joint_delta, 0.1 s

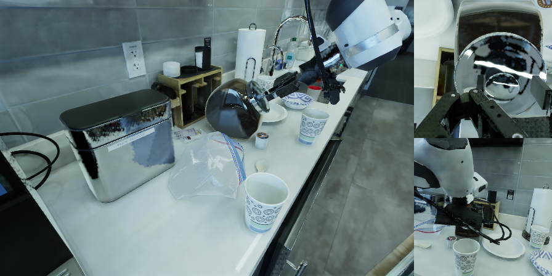R joints 86 -35 -77 -148 55 184 -99, 560 78 169, 60 49 -64, -63 77 0, 59. Camera 82 568 413, 74 -39 -54, -46 -89 1

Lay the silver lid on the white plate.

R552487464532544512451501
